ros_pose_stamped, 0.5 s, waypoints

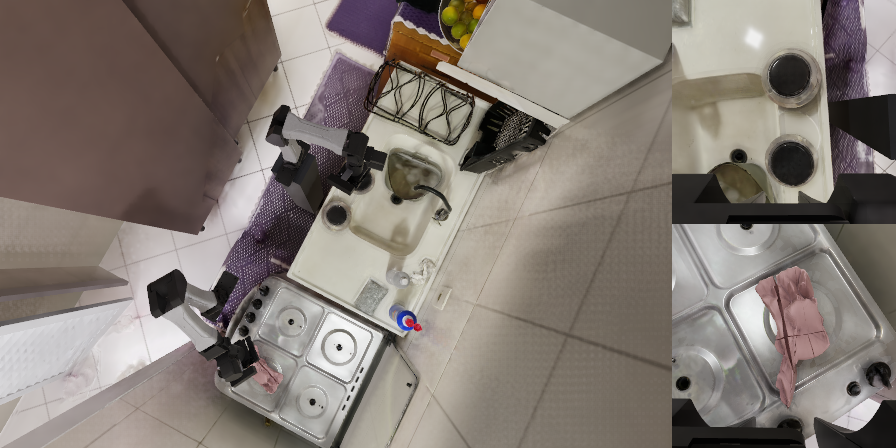R 192 -431 105, 40 -23 -89, -49 -87 1, 61. L 275 344 262, 10 -31 -95, -99 8 -13, 34. Camera 345 42 1466, -5 9 -99, 89 46 0
right_pose: {position: {x: 0.1919, y: -0.4310, z: 0.1053}, orientation: {x: 0.940, y: -0.247, z: 0.227, w: 0.063}}
right_gripper: {position: 0.0606}
left_pose: {position: {x: 0.2745, y: 0.3441, z: 0.2623}, orientation: {x: 0.663, y: -0.731, z: 0.151, w: 0.066}}
left_gripper: {position: 0.0339}

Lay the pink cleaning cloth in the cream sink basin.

right_pose: {position: {x: 0.1856, y: -0.4275, z: 0.0973}, orientation: {x: 0.944, y: -0.243, z: 0.215, w: 0.057}}
right_gripper: {position: 0.0610}
left_pose: {position: {x: 0.2613, y: 0.3349, z: 0.2423}, orientation: {x: 0.545, y: -0.833, z: 0.071, w: 0.061}}
left_gripper: {position: 0.0349}
